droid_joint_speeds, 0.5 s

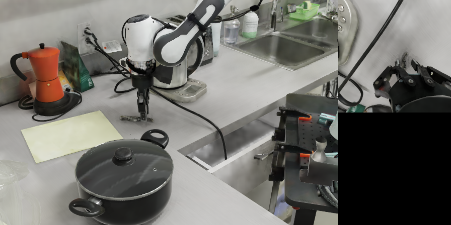R joints -39 60 36 -92 -47 134 9, 654 -86 25, -4 0 -100, -16 99 1, 45. Camera 276 1111 751, 21 -84 -50, -97 -24 0

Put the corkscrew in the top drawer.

[-0.01, 0.00, 0.00, 0.00, -0.01, 0.01, 0.01, 0.50]
